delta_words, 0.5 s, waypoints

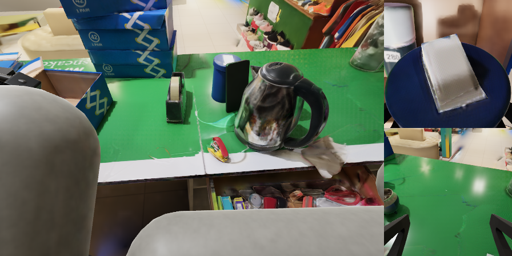R 607 207 398, -40 30 87, 91 2 42, 89. L -424 299 319, -9 100 0, -8 -1 -100, 83. Base. Camera 446, 0 74 67, 100 0 0

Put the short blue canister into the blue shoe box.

R tipaway 0 L left 4 down 52 away 1 tipaway 0 close 6 B500500500
